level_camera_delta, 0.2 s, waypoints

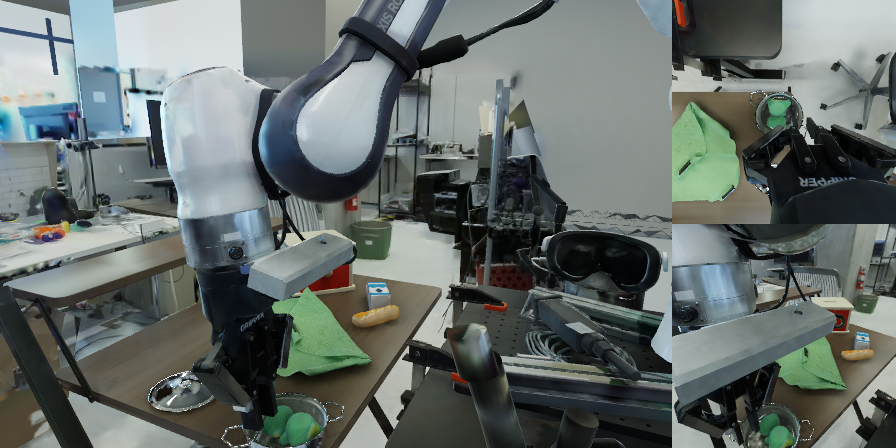R -81 291 412, 14 99 -6, -43 1 -90, 24. Camera 356, 0 21 98, 100 0 0

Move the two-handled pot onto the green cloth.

R506516493495489489501
